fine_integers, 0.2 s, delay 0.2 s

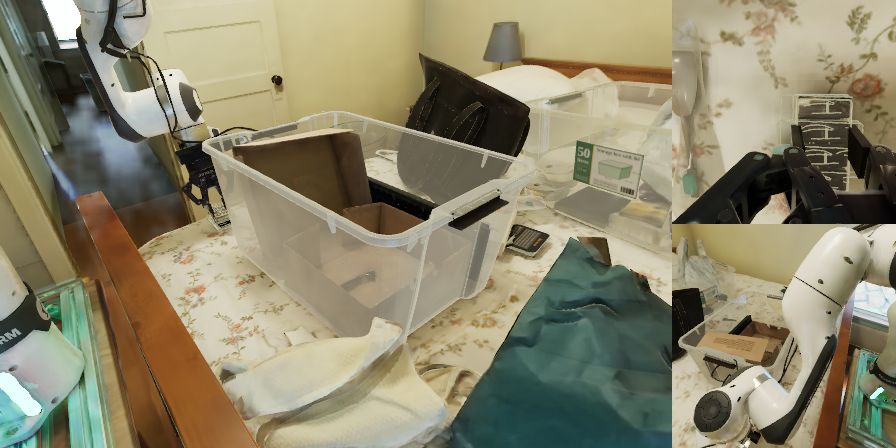R 410 398 55, 9 -26 -96, -100 -2 -9, 35. Camera 189 -557 538, 44 74 -51, 84 -54 -5
41030,39799,5500,21291,-21048,3762,3481

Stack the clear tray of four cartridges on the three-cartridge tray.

40952,39683,5534,21341,-20958,3729,0
